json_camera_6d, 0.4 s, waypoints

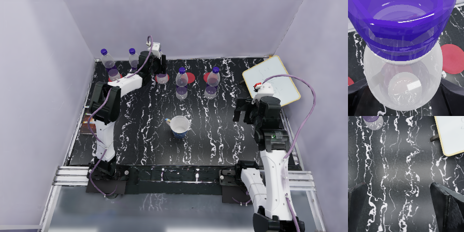R 306 -23 819, 4 -50 87, 100 2 -4, 91. L -74 -286 1104, 35 -59 73, 94 22 -27, 59. Camera 958, -3 -49 -87
{"right": {"position": [0.306, -0.023, 0.819], "rotation": [-0.005, -0.868, -0.496, 0.999, 0.016, -0.038], "gripper": 0.091}, "left": {"position": [-0.074, -0.286, 1.104], "rotation": [0.001, -0.781, -0.625, 0.938, 0.217, -0.269], "gripper": 0.059}}

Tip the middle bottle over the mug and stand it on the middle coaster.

{"right": {"position": [0.306, -0.023, 0.819], "rotation": [-0.006, -0.868, -0.496, 0.999, 0.016, -0.040], "gripper": 0.091}, "left": {"position": [-0.075, -0.311, 1.106], "rotation": [0.047, -0.668, -0.743, 0.950, 0.261, -0.174], "gripper": 0.019}}
